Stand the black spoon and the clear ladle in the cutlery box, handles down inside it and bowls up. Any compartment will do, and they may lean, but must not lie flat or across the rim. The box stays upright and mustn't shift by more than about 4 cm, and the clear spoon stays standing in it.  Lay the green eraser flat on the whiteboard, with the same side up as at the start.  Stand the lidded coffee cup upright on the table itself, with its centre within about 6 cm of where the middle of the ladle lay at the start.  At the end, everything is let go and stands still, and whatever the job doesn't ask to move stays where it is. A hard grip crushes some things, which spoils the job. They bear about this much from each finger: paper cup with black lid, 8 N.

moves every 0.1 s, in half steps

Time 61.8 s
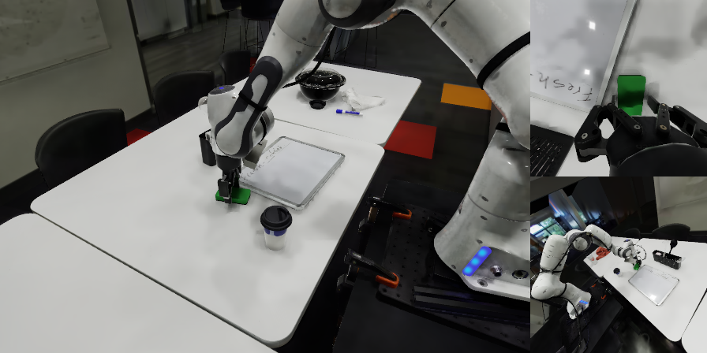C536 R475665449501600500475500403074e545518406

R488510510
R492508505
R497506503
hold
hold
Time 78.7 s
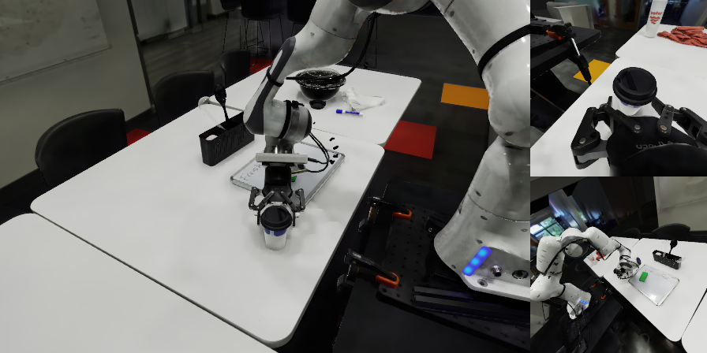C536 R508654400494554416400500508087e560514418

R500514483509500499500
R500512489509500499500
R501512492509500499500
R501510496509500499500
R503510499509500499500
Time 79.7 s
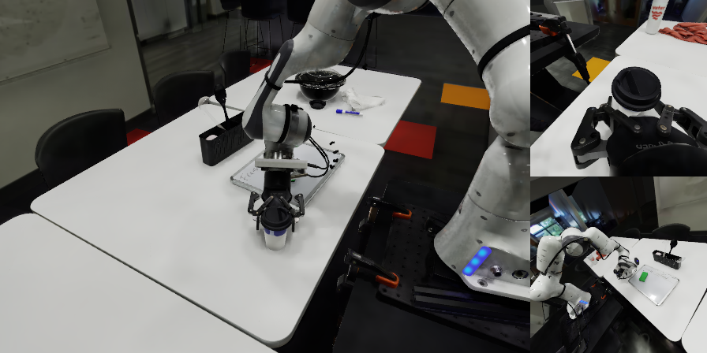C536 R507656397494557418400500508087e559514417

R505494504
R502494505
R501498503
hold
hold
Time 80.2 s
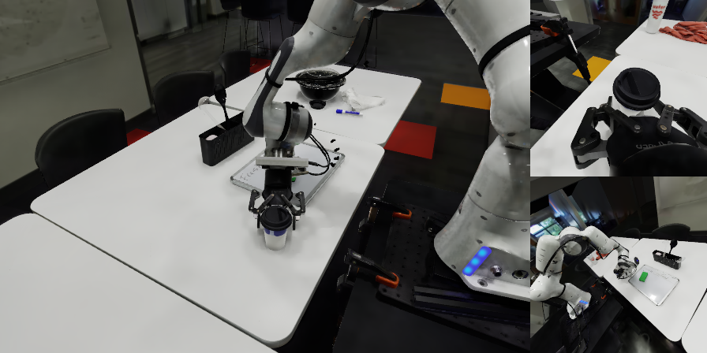C536 R508655398494558418400500508087e559513416

hold
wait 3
R500502500498500499477
R499502502498500499477
R499502502498500499479
R498502499498500499489
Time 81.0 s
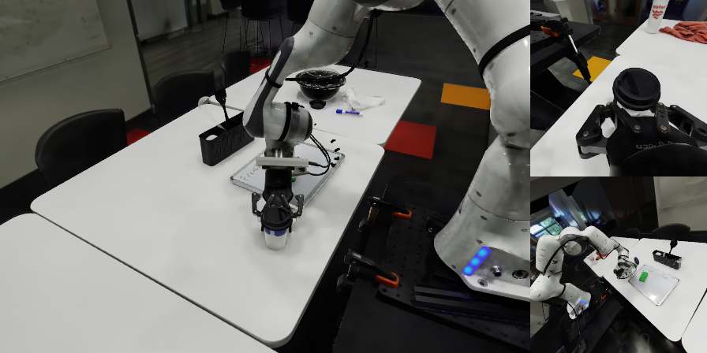C536 R508655398494558418400500508065e559513416

hold
hold
hold
hold
hold
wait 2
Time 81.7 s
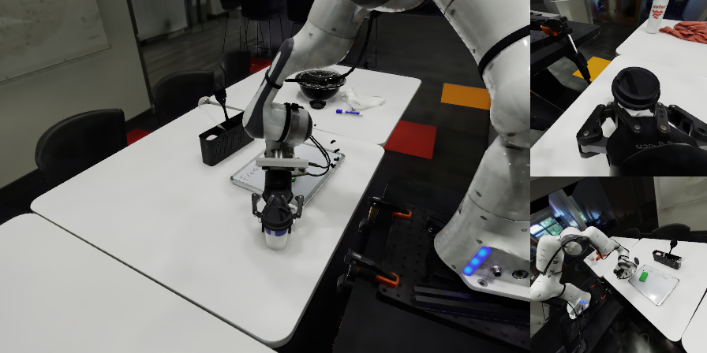C536 R508656398494557418400500508064e558513416

hold
R500486500
R502472501
R502450505
R505428510
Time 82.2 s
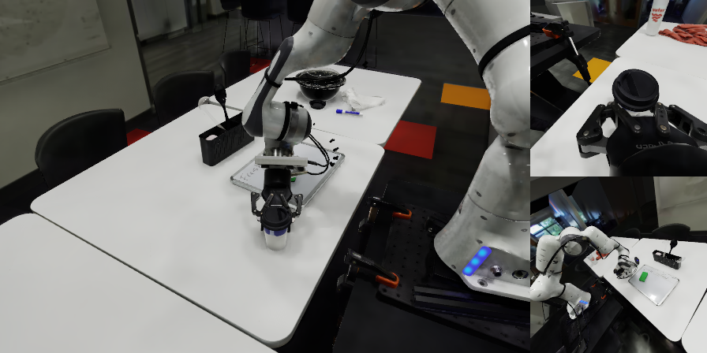C536 R507654398494556417400500507064e559512416

R513402528503504499500
R523386542503506497500
R528408534503506497500
R530436517503506497500
R528466499
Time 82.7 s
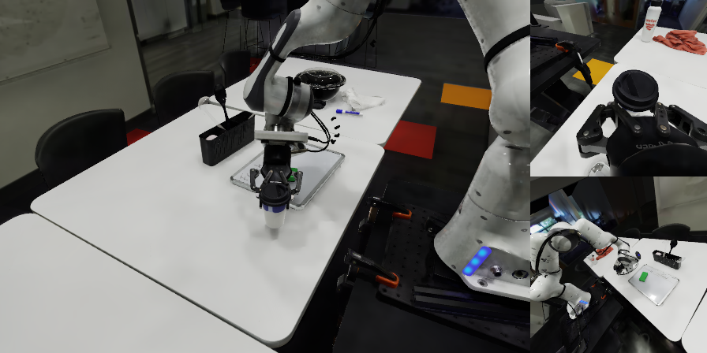C536 R507640405492557418400499509064e563503414

R525484490
R521492488
R518492492
R514490497
R510490502
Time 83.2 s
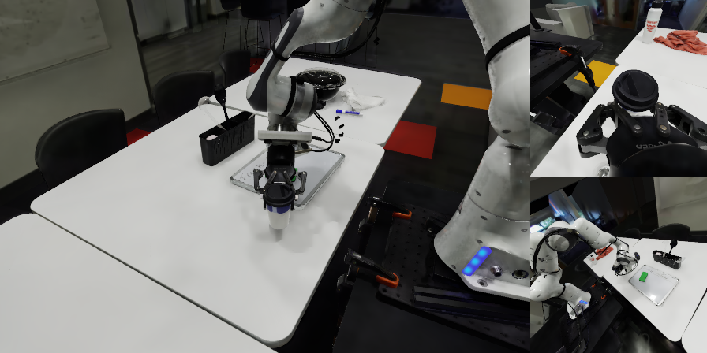C536 R509639403492556417400500509064e564502413

R505494504
R501498504
R497504501
R496506499
R498506499
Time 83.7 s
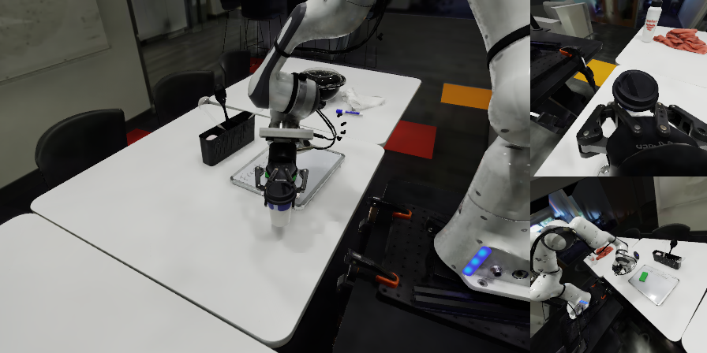C536 R510638403492557419401500510064e565500412

R500506500
R499504502
R499504502
R499504502
R499504502
R499504502
R497504501
R497504501
R497504501
R497504501
R497502503
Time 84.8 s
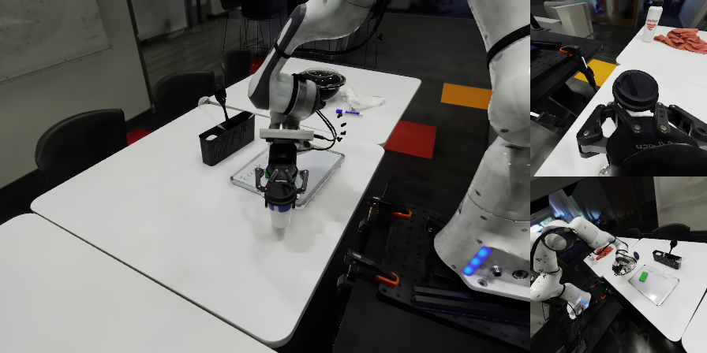C536 R510638403492557418401501510064e565500413

R497502503
R497500503
hold
hold
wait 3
R510488525500506500500
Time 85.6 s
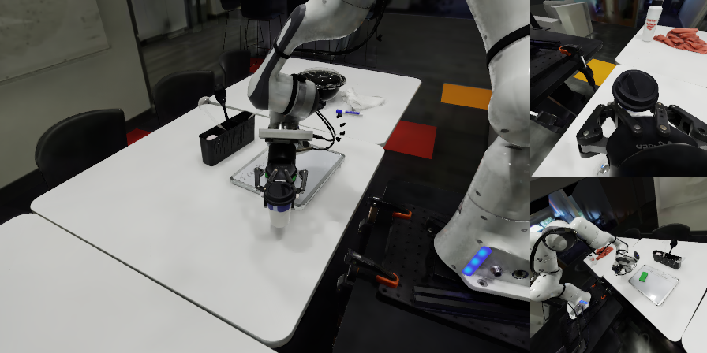C536 R510639403492558419401500510064e565500413

R520476552500514500500
R526466569500518500500
R534466582497526501500
R537464586497532501500
R532466582496536501500
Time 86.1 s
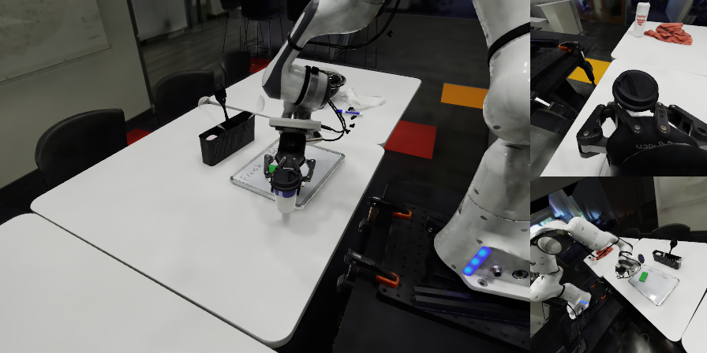C536 R515637418481559421403500523064e571500416

R529470578495538502500
R527470580495540502500
R522472574497538503500
R524472576497538503500
R522472580497538503500
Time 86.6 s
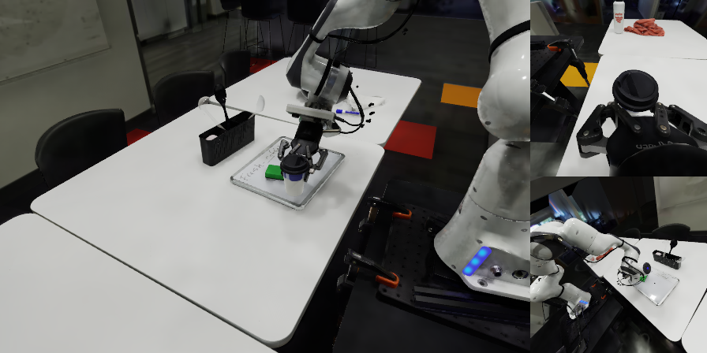C536 R521636434463559428411500546064e578500420

R521474578497538503500
R521474582497540503500
R523476583497540503500
R521478582497538503500
R523480585497538503500
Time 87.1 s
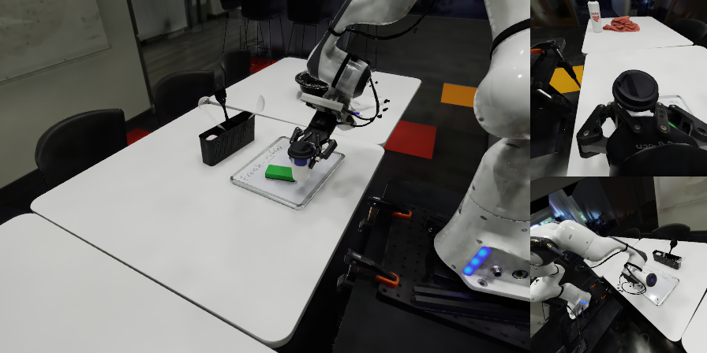C536 R527635450447559438424501565064e585500422

R522482587497540503500
R521486584499538504500
R522490587499540504500
R523494591499540504500
R523498591499540502500
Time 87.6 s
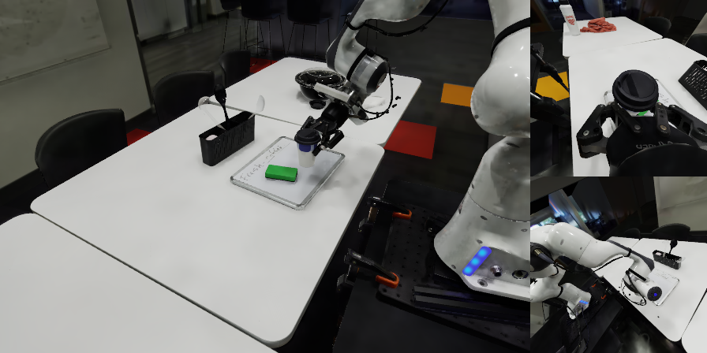C536 R532633464435558451440501580064e590500424

R524500594499540502500
R525502596502540501500
R523504595502540501500
R525504596502540501500
R526504599500540500500
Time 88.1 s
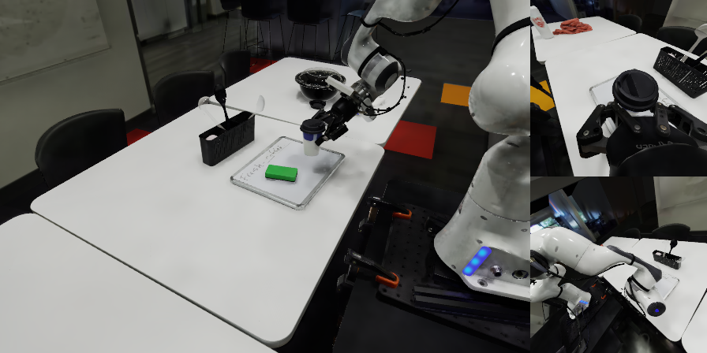C536 R538632482424557469463501593064e595502426

R525504596500540500500
R526504599502540501500
R528504599502542501500
R529506597502540501500
R531506598500540500500
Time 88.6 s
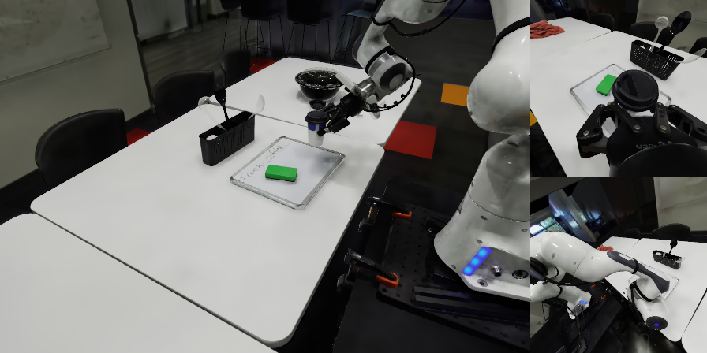C536 R544633499419557488486501599064e598505428

R532508601500540500500
R529508596500538500500
R531510596502538501500
R532510599503540499500
R526510586503534499500
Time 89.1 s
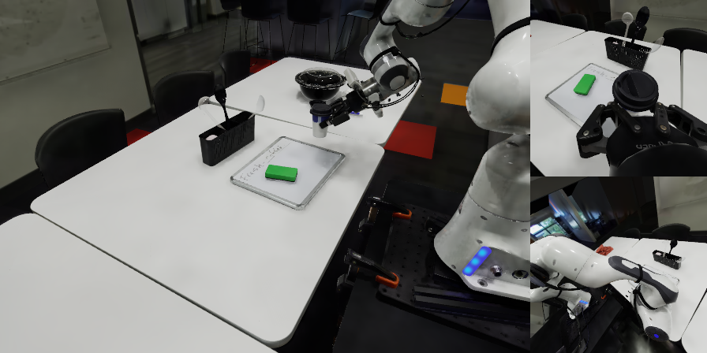C536 R550633515418557507509501600064e600508430

R526516586500532500500
R527522590500530500500
R520520573502524501500
R522534569502520501500
R522546569502518501500
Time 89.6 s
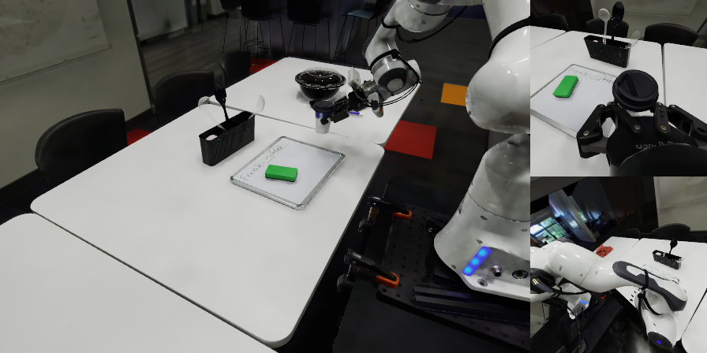C536 R555636527420557518522501598064e601514433

R519558564503514499500
R517566559503512499500
R512568549502510501500
R508566543502508501500
R504558536502506501500
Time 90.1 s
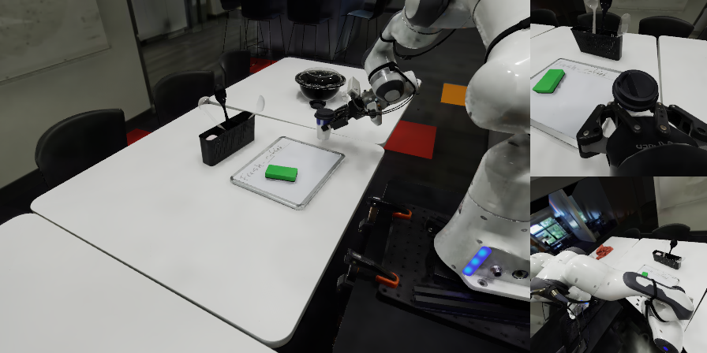C536 R557647533421558520526502597064e602525436

R502550530503506499500
R501540526
R501532522
R501524520
R502518518
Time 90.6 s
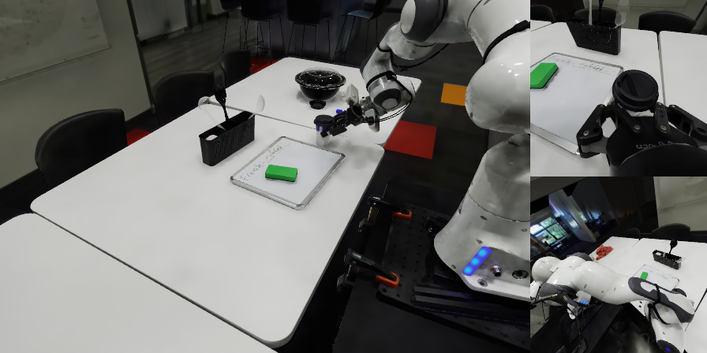C536 R558654535421558520526502597064e602532438

R500510517504504501523
R501506515504504501523
R502504513502504501521
R500502513502504501512
R500502511
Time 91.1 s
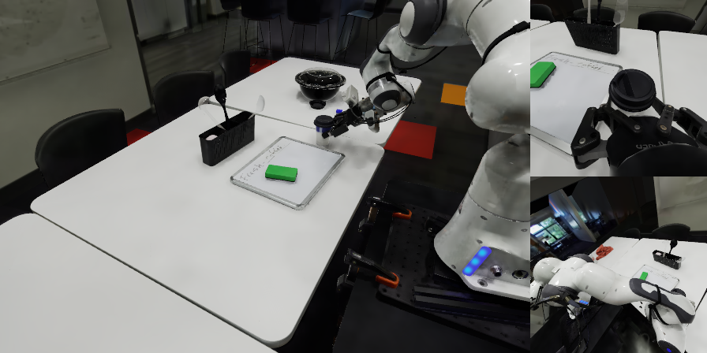C536 R558655536421557521527501596087e602534438

R499502508
R501504504
R501504503
hold
hold
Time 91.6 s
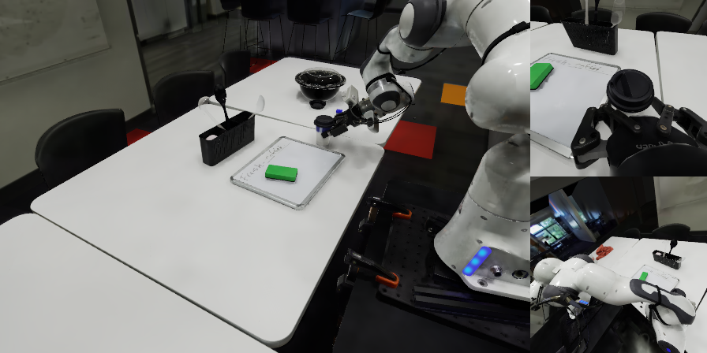C536 R558655537421557523528501596087e602535438

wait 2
R510500495
R520500492
R539496486
R554490479
R570478472
R577464462
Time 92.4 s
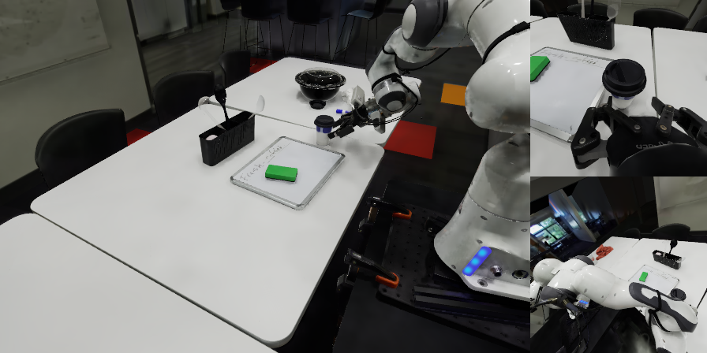C536 R566656538423559525530499595087e604534438

R557460461
R547440457499494504500
R542424454499494504500
R535410451497492503500
R531400449497492503500
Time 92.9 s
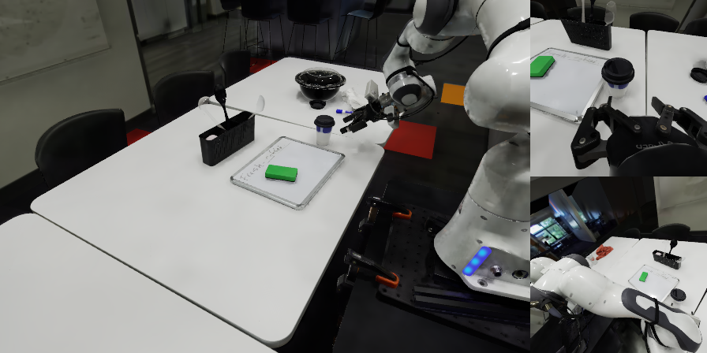C536 R576649537423558527531498595087e608528437

R519420452497492503500
R509444452496492505500
R501466451494492504500
R497482454494492504500
R498486459494492504500
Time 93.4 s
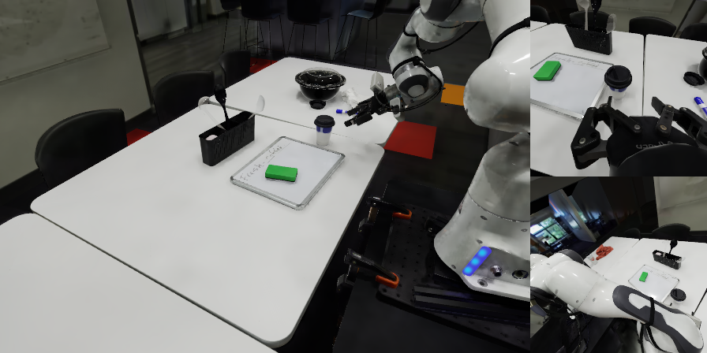C536 R578642535423558526531498595087e609521435

R499484461495492502500
R500482470497494503500
R501484479
R502488490
R499496496
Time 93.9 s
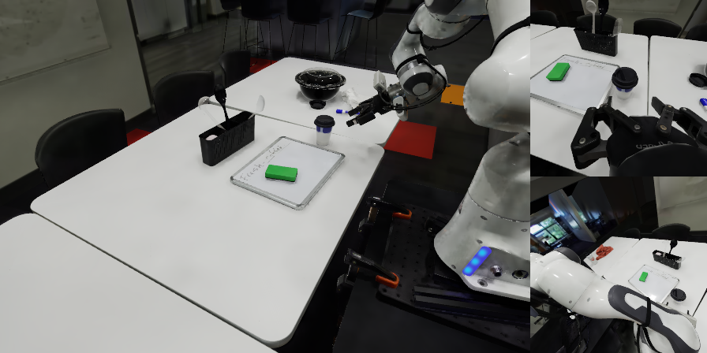C536 R578640531421557523528501596087e610518434

hold
R497504503
R497506503
R498504506
R501504504
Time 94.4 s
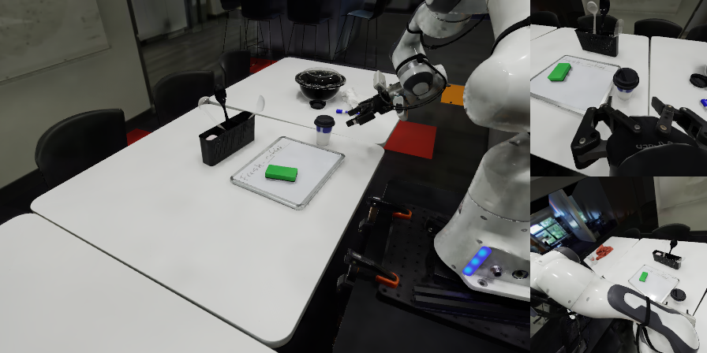C536 R578640530421557522528501596087e610517434

R502504505
R502504505
R502504505
R501504504
R501504504
R501504504
R501504504
R501504504
R500504506
R500504506
R500502506
R501502504
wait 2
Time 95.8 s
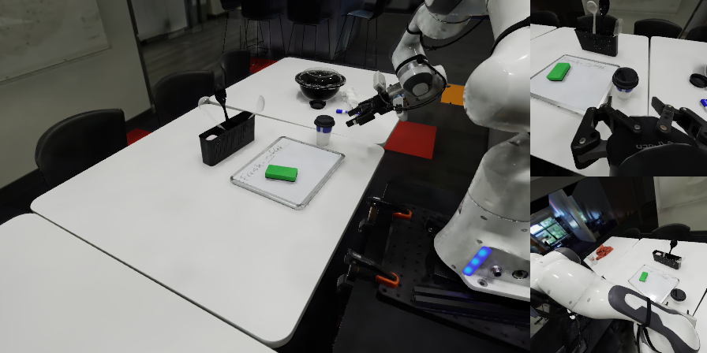C536 R578640531421557523528500596087e610518434

hold
hold
hold
hold
hold
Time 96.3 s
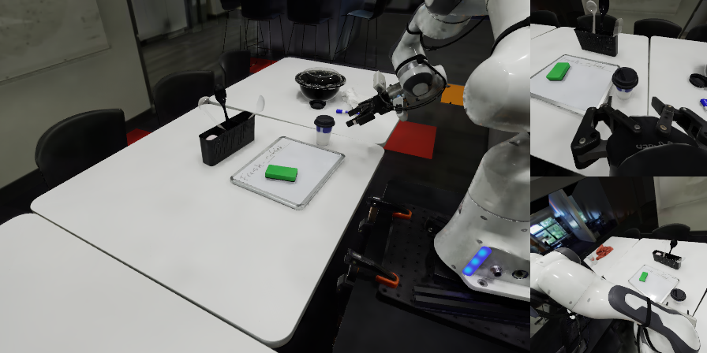C536 R578640531421557523528500596087e610518434

hold
hold
hold
hold
hold
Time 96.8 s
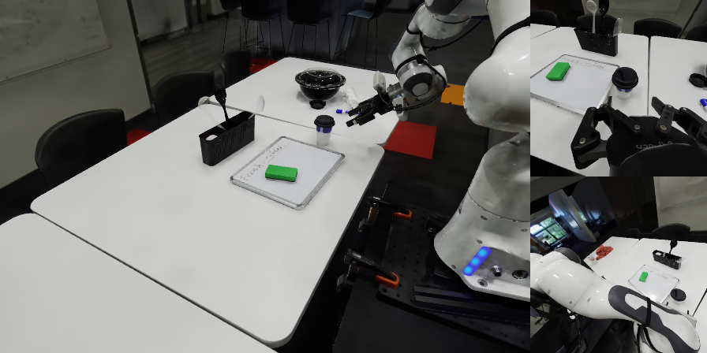C536 R578640531421557523528500596087e610518434

done
